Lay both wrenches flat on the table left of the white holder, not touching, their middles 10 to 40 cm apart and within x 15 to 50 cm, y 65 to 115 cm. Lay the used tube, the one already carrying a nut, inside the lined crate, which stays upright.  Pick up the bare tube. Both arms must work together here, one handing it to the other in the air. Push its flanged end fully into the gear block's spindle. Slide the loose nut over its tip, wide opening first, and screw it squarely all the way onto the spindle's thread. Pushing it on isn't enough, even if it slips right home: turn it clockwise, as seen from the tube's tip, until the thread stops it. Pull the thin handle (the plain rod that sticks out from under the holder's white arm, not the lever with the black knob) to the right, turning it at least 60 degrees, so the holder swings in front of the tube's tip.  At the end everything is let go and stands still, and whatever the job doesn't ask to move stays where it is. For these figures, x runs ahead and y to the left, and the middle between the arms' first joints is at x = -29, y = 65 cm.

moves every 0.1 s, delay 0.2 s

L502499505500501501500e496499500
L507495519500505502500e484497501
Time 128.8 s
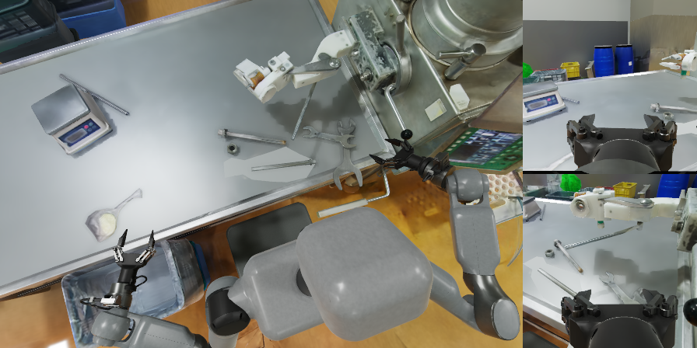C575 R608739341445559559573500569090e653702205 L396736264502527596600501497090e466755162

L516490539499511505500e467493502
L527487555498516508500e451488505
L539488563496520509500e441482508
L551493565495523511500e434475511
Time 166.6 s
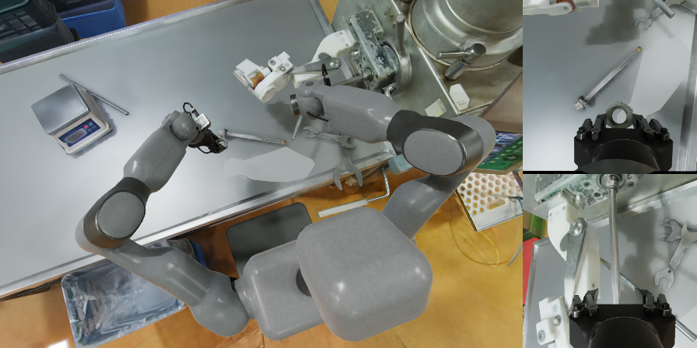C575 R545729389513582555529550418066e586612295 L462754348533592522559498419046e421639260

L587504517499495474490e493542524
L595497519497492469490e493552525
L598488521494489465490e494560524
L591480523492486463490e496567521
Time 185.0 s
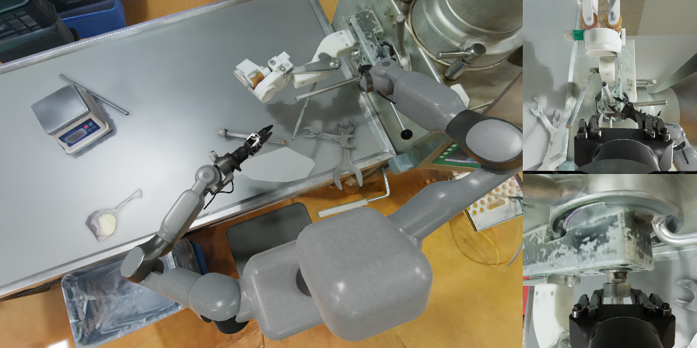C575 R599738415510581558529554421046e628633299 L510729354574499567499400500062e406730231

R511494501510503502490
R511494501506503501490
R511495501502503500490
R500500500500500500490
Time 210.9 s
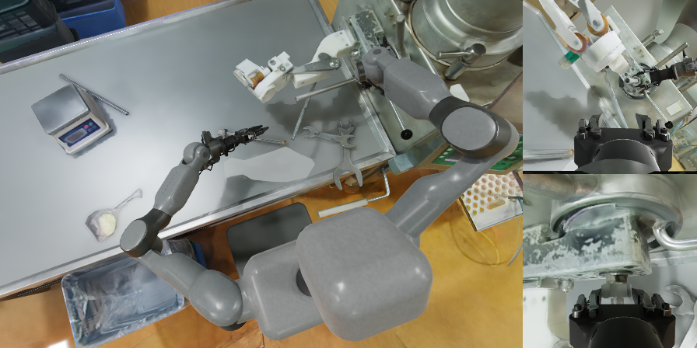C575 R600739416520585548530541414053e614629305 L503751365587515547540423450062e407718251

L470530502501508517500e503483515
L474523501500506513500e502487511
L483513500500504508500e501492506
L492506501500501503500e500496503
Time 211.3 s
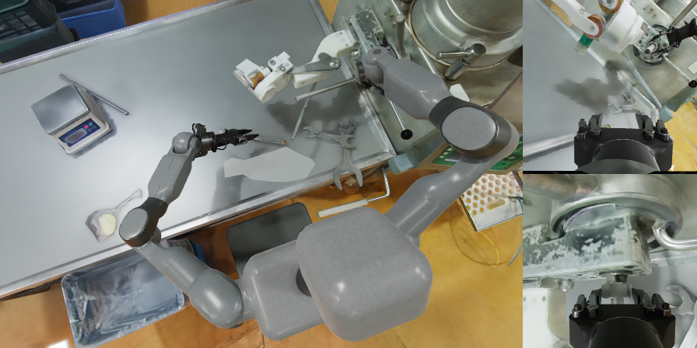C575 R600739416520585548530541414053e614629305 L492765365586536535550438440062e408711258

L498502500
hold
hold
hold
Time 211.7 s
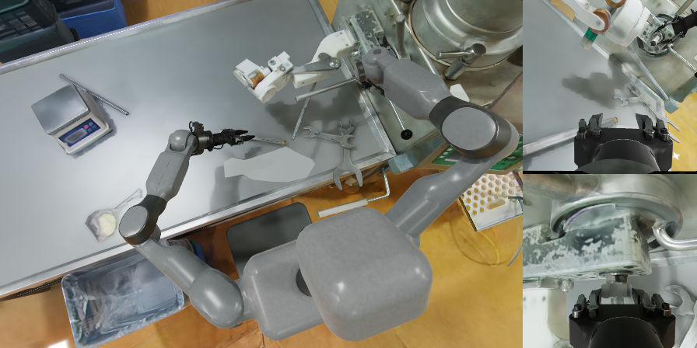C575 R600739416520585548530541414053e614629305 L489768365585540533552440439062e409710259

L500500501501500501500e500499500
L500502501503502503500e501500501
L501504502506504505500e502501503
L501505505509505507500e504502505
L500508506511507509500e504502505
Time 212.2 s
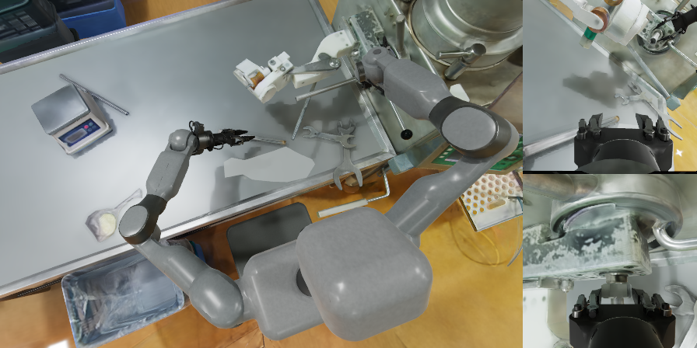C575 R600739416520585548530541414053e614629305 L489769366585542533552445435062e409710260

L500510506513508511500e506503506
L499511507515510513500e506504507
L499512507516512514500e507504508
L498512508516513515500e508504509
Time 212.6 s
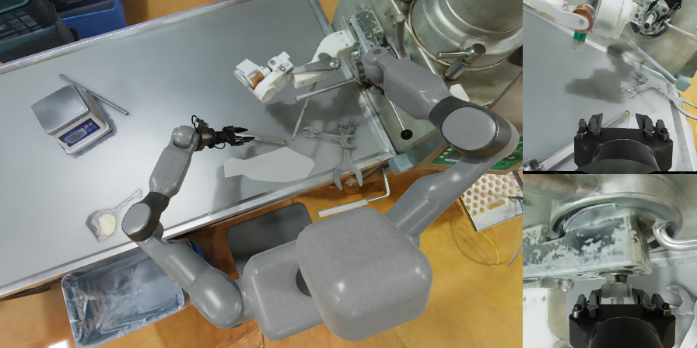C575 R600739416520585548530541414053e614629305 L489773367581549531552464422062e411710262

L495514507515514516500e508504508
L494514507515515516500e509504508
L492515507515515516500e509504508
L490516506514516516500e508504507
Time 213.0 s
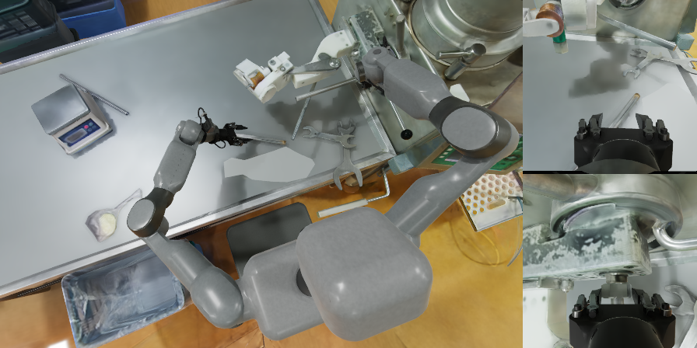C575 R600739416520585548530541414053e614629305 L487779370574561528538495408062e414712266

L488516506512516517500e509504508
L487514507511514516500e509504507
L486512506509513515500e507504506
L485512505507512514500e507503506
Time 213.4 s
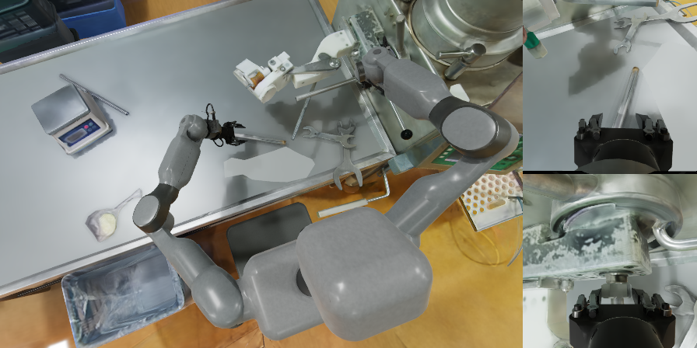C575 R600739416520585548530541414053e614629305 L481786373562575524510523403062e418713269

L487509505506510512500e506503505
L488507504505508510500e505503503
L492505503503506507500e504502503
L496503502502504504500e503501502
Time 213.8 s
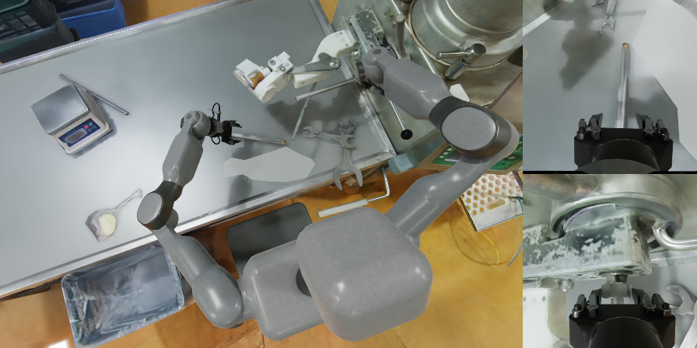C575 R600739416520585548530541414053e614629305 L475791374550584523490531406062e420714271

L498501502e501501501
hold
hold
hold
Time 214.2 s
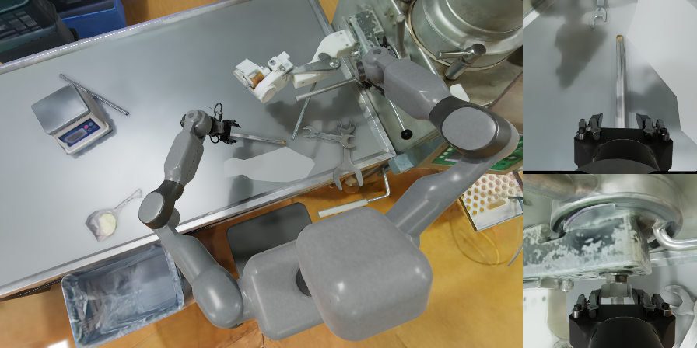C575 R600739416520585548530541414053e614629305 L474791375548585522486532406062e421714272

hold
L503506501500500500487
L506511501500500499487
L508514501500500499491
L506514501
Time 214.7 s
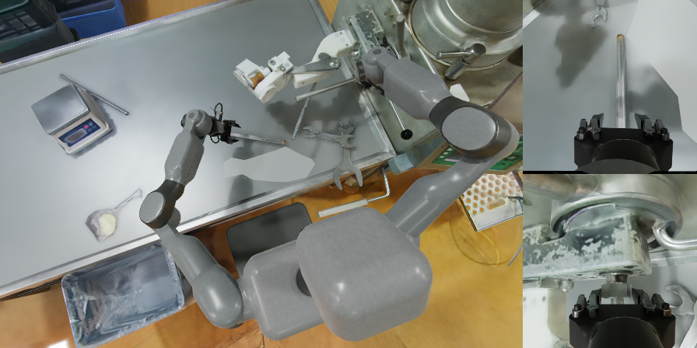C575 R600739416520585548530541414053e614629305 L476793375548585522486533407052e422715272

L506513501
L506514501
L506514502
L506514502
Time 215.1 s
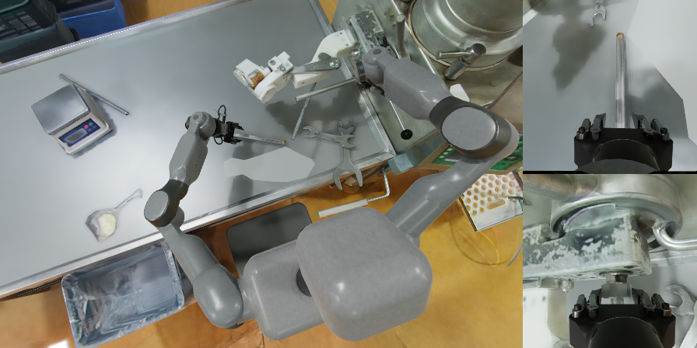C575 R600739416520585548530541414053e614629305 L478797376549584523486533407050e424717273

L503509501
L500505500499499500460
L499501500500499500460
L500500500500500500461
